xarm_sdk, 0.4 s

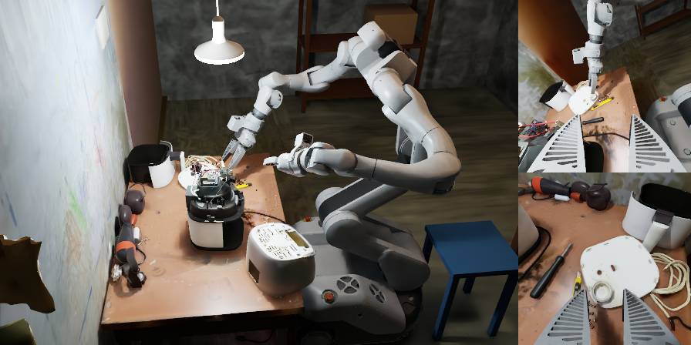R 519 -171 84, 55 18 -82, 32 -95 1, 59. L 353 137 265, 27 -77 -58, -91 1 -42, 83. Camera 583 1626 1269, -9 -82 -56, -99 11 0
right.set_servo_cartesian([519.0, -171.2, 84.1, 179.3, -35.3, 19.3])
right.set_gripper_position(421)
left.set_servo_cartesian([353.3, 136.9, 264.6, -143.9, -43.9, -117.4])
left.set_gripper_position(591)

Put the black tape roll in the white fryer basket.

right.set_servo_cartesian([508.6, -169.0, 78.2, 179.7, -34.6, 20.2])
right.set_gripper_position(435)
left.set_servo_cartesian([353.3, 137.0, 264.6, -144.0, -44.0, -117.3])
left.set_gripper_position(602)
